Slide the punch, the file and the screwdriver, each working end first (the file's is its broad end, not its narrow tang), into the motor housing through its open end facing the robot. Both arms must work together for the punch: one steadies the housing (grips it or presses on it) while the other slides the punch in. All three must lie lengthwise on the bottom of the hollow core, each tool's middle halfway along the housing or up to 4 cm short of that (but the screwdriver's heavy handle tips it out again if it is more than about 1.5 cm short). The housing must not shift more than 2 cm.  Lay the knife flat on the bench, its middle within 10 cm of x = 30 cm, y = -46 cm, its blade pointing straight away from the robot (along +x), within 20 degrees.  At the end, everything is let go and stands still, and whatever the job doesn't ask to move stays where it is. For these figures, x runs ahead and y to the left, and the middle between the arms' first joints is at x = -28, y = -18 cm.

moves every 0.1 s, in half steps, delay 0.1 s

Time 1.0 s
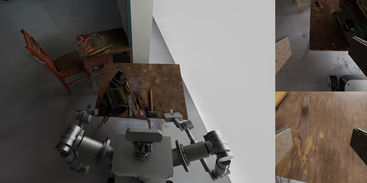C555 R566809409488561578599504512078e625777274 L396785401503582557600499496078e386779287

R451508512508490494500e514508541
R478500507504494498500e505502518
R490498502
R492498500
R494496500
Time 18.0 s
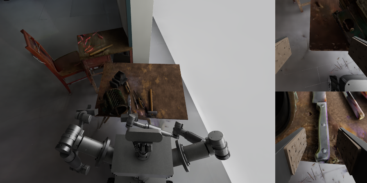C555 R477813406497571571600500505040e569770339 L396785401503582557600499496078e386779287

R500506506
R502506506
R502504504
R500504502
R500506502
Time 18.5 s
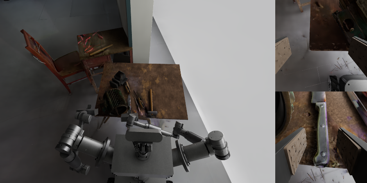C555 R477814407497571571600499505040e569770339 L396785401503582557600499496078e386779287

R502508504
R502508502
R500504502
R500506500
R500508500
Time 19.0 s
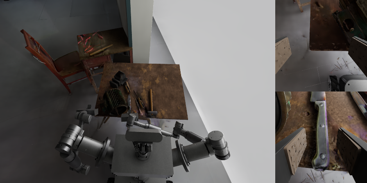C555 R477815408497571571600500505040e569770339 L396785401503582557600499496078e386779287

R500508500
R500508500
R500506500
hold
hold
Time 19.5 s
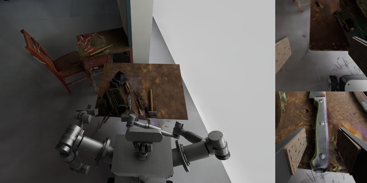C555 R478817408497571571600499505040e569770339 L396785401503582557600499496078e386779287

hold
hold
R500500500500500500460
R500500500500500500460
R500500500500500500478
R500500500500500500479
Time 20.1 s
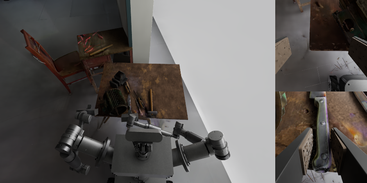C555 R477817408497571571600500505022e571770340 L396785401503582557600499496078e386779287

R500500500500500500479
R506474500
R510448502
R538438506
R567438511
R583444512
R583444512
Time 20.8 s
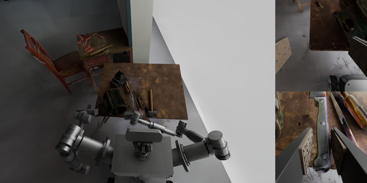C555 R487804409496571570600500505022e577771342 L396785401503582557600499496078e386779287

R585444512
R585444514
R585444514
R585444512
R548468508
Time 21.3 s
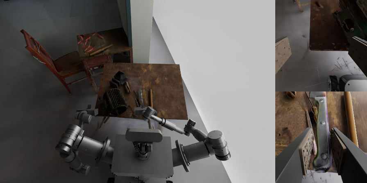C555 R511788412497571570600499505022e592772346 L396785401503582557600499496078e386779287

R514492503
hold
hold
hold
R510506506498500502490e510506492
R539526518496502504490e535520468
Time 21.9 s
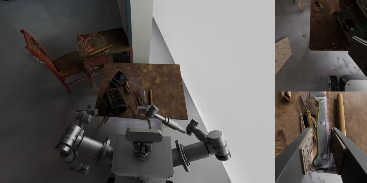C555 R513787412496571570600500505022e598773345 L396785401503582557600499496078e386779287

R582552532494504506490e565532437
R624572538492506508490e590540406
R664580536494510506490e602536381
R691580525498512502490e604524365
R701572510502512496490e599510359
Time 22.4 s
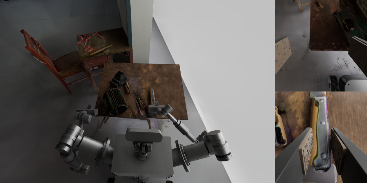C555 R542802421495574568600506501022e615780325 L396785401503582557600499496078e386779287

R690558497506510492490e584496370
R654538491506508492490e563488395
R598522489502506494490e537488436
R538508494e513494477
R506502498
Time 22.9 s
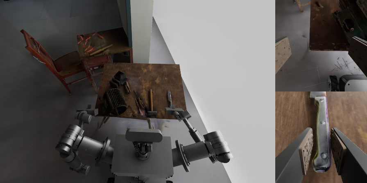C555 R579813420505571570600500494022e632780299 L396785401503582557600499496078e386779287

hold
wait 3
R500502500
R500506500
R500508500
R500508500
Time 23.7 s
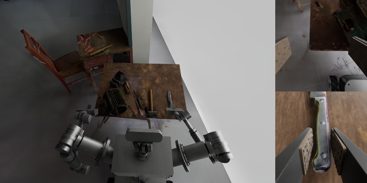C555 R579813420504571570600500494022e632779298 L396785401503582557600499496078e386779287

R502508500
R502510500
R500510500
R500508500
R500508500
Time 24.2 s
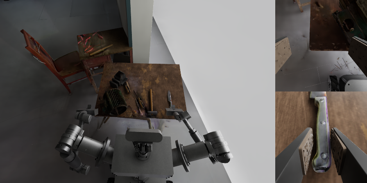C555 R579815420504571570600500494022e633779298 L396785401503582557600499496078e386779287

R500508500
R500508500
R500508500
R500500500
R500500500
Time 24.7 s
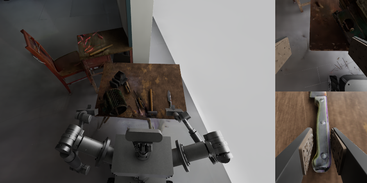C555 R579816420504571571600500494022e633779297 L396785401503582557600499496078e386779287

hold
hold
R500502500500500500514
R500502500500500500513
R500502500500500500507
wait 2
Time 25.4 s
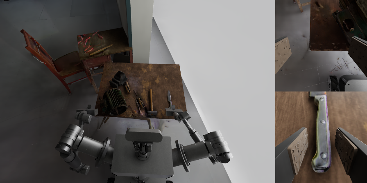C555 R579817420504571570600500494035e632780298 L396785401503582557600499496078e386779287

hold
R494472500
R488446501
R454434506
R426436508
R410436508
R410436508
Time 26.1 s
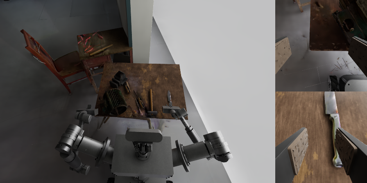C555 R566802421504571570600500494035e621782308 L396785401503582557600499496078e386779287

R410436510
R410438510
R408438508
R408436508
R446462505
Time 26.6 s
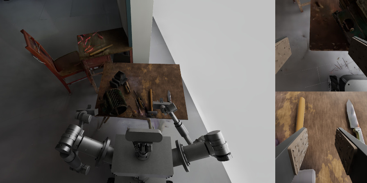C555 R543786423504571570600500494035e604782322 L396785401503582557600499496078e386779287

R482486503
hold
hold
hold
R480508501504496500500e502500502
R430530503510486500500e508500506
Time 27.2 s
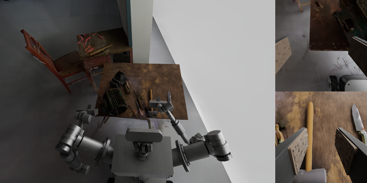C555 R540785424503571571600500495035e599781326 L396785401503582557600499496078e386779287

R374562498518474499500e515498511
R345592483520464499500e523498517
R350610465518462501500e525498517
R382606458514466501500e523496515
R430576465508476500500e515498511
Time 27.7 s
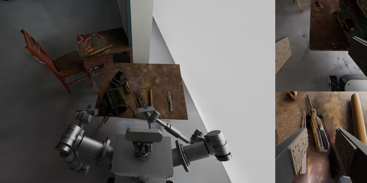C555 R507805419482559579598501521035e603781328 L396785401503582557600499496078e386779287

R475532485502490498500e506498506
R496504498
hold
hold
hold
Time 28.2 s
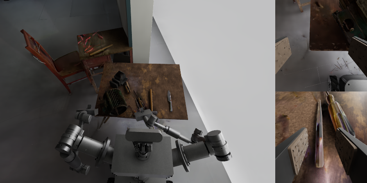C555 R501812416477558578596500528035e605780330 L396785401503582557600499496078e386779287

hold
R500504500
R500506498
R498508498
R498508498500498502500
R498504498
R500504498
R500508498
R500508498
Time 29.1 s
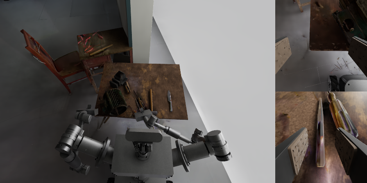C555 R501814416476557578596500529035e605781329 L396785401503582557600499496078e386779287

R500508498
R498506498
R500506500
R500506500
R500508500
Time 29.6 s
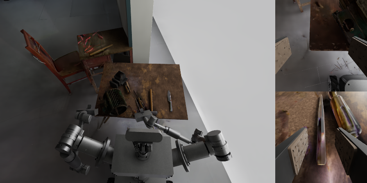C555 R501815416476558578596500529035e605781329 L396785401503582557600499496078e386779287

R500508500
R500504500
R500504500
R498508498
R500508498
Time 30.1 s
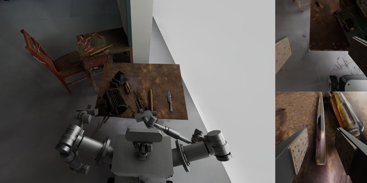C555 R501817416476558578596500529035e605781329 L396785401503582557600499496078e386779287

R500508500
R500506500
R500500500
R500500500
hold
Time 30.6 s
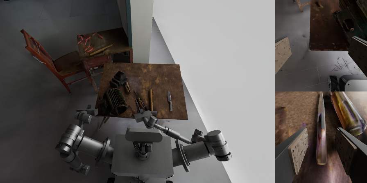C555 R501818416476557579596500529035e605781328 L396785401503582557600499496078e386779287

hold
R500500500500500500465
R500500500500500500465
R500502498500500500484
R500502500500500500489
R500500500500500500489
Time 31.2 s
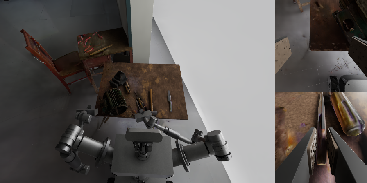C555 R501818416476557579596500529012e606781328 L396785401503582557600499496078e386779287

R500500500500500500489
R515484479
R532468456
R539454434498496504490
R542444420496492508490
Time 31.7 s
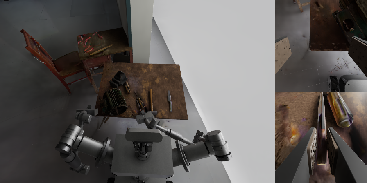C555 R505814409475558578596501529012e610781325 L396785401503582557600499496078e386779287

R540442414496490510490
R536442412497490512490
R534442410495490512490
R534442408495488512490
R520468449498494506490
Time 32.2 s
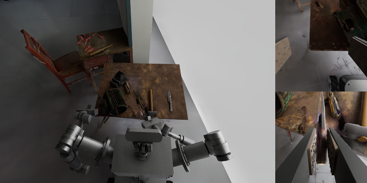C555 R514797383460557572591514539012e627781315 L396785401503582557600499496078e386779287

R507492488
hold
hold
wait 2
R445506491494492510490e479504515
R330512458484480533490e424514542
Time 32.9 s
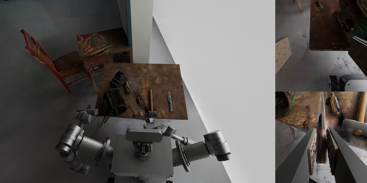C555 R512796382458557570590517541012e627781314 L396785401503582557600499496078e386779287

R248506420474470547490e381516556
R290498418480474537490e396508545
R406492459491488516490e451502520
R480496491
R500500502
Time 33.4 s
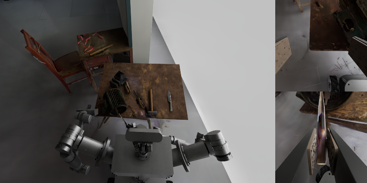C555 R473798368434553554575544549012e611783321 L396785401503582557600499496078e386779287

hold
hold
L508480506500506500486
L519460511498510500486
L533448524498514502480
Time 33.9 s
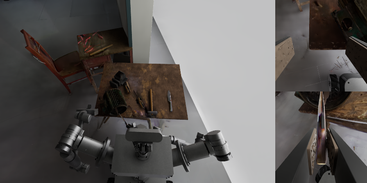C555 R473798368434553554575544549012e611783321 L397783400504583555600499494068e385780292

L546446532498518502484
L558444539498520500479
L566444545498520500483
L570442547498522500478
L570442545498522502483
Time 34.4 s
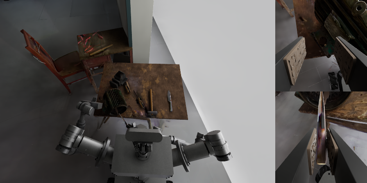C555 R473798368434553554575544549012e611783321 L413769410514585551597499475026e384781324

L541464528500512500494
L513486511
hold
hold
hold
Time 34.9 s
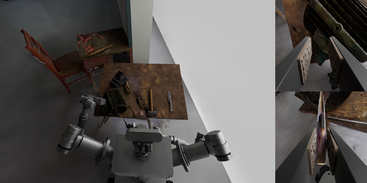C555 R473798368434553554575544549012e611783321 L418764414516585550595499470021e389778339

L527506517498504500500e515498513
L585512556498514500500e552492546
L630512580498520500500e581486566
L615506562498518502500e569484557
L555500527500508502500e533490528
L510498508
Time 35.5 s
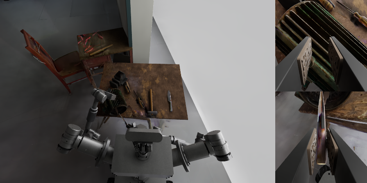C555 R473798368434553554575544549012e611783321 L440766426521586546591499459021e399776347

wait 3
L500502500
L500504500
L500506500
L500506500
L500506500
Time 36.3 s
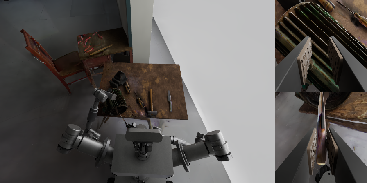C555 R473798368434553554575544549012e611783321 L440767427521586546591500459021e399776347

L500506500
L500506500
L500506500
L500506500
L500506500
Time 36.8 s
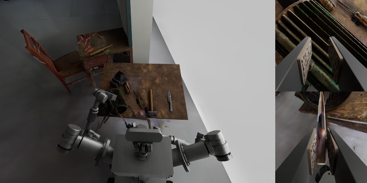C555 R473798368434553554575544549012e611783321 L440769427521586546591500460021e399777346

L500506500
L500506500
L500504500
L500504500
L500506500
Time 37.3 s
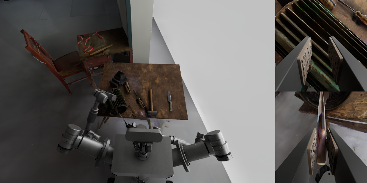C555 R473798368434553554575544549012e611783321 L440770427521586546591500460021e399777345

L500506500
L500506500
L500506500
L500506500
L500506500
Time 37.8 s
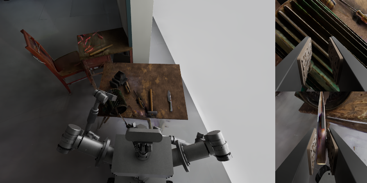C555 R473798368434553554575544549012e611783321 L440771427521586546591500460021e398778344

L500506500
L500506500
L500506500
L500506500
L500506500
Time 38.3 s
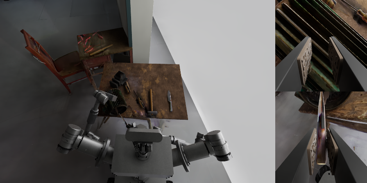C555 R473798368434553554575544549012e611783321 L440773427521586546591500460021e398778342

L500506500
L500506500
L500500500
L500500500
hold
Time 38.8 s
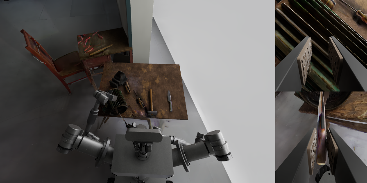C555 R473798368434553554575544549012e611783322 L440773427521586547591500459021e398778342

hold
hold
R495502512502502498490e490500506
R478508545504506496490e467498522
R458514582506510494490e438492537
R445516605508514490490e412486544
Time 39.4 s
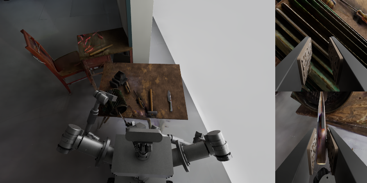C555 R469800378438553558578540547012e603781325 L440773427521586547591500459021e398778342

R435512607509516488490e398480547
R433508595507514488490e396474541
R440506575506512490490e407472533
R450504552506508490490e425474522
R467500528504504494490e453482512
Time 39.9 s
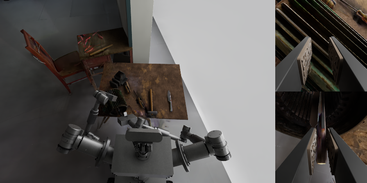C555 R455804401452556568588528539012e583777334 L440773427521586547591500459021e398778342

R486500509e482492505
hold
hold
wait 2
R498500504
R498500506
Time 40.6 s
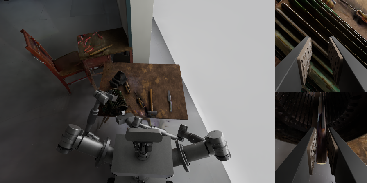C555 R453804402453556568588528538012e578775336 L440773427521586547591500459021e398778342

R498502506
R496502506
R498502506e499492518
R498502506e501492520
R496500508
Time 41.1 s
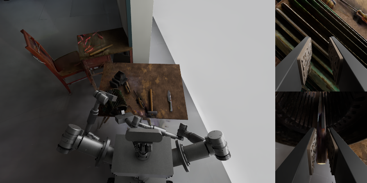C555 R452804403453556568588528538012e578774337 L440773427521586547591500459021e398778342

R496502506
R498502506
R498502506
R498502506
R496502506
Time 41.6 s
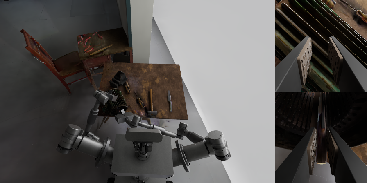C555 R452805405453556568588528538012e577773339 L440773427521586547591500459021e398778342

R496502508
R496502506
R498502504
R498502506
R498502508
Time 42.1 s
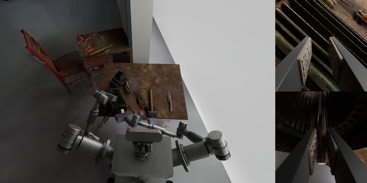C555 R451805407453556568588528538012e577772340 L440773427521586547591500459021e398778342

R498502508
R496502506
R496500504
R498502504
R498504506
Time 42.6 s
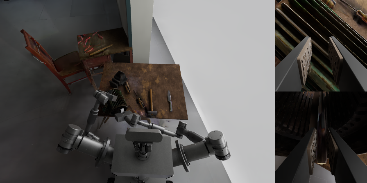C555 R451806408453556568588528538012e576772340 L440773427521586547591500459021e398778342

R498504506
R498504506
R498504504
R498504502
R498506500
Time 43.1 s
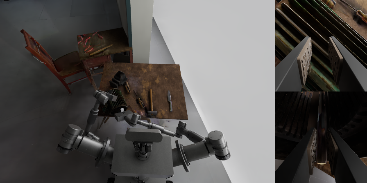C555 R450807410453556568588527538012e576771341 L440773427521586547591500459021e398778342

R500508500
R500508500
R500506500
R500506500
R500508500
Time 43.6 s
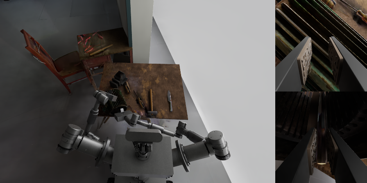C555 R450808410453555569588528538012e575771341 L440773427521586547591500459021e398778342

R500500500
R500500500
hold
hold
R500502500500500500514
R500502500500500500512
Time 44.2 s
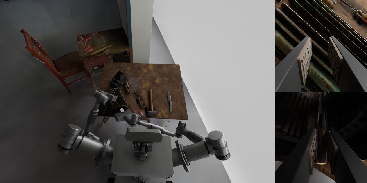C555 R450808410453555569588528538018e575771341 L440773427521586547591500459021e398778342

R502502500500500500505
hold
hold
hold
R511486483
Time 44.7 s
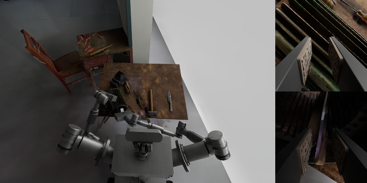C555 R450808410452555569588528539025e576772340 L440773427521586547591500459021e398778342

R525474469
R545462470500500494505
R565456477501498488505
R574450490503498482511
R580452502503498478510
